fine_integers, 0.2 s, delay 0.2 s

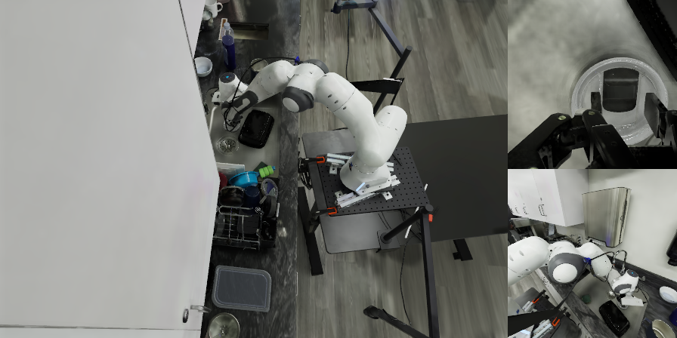R 519 -456 35, -1 0 -100, -45 90 0, 42. Camera 524 559 1489, -5 -44 -89, -99 12 0
51888,-45622,3471,7178,-30529,-24,4185

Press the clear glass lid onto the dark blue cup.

51942,-45605,2980,7181,-30521,-37,4120
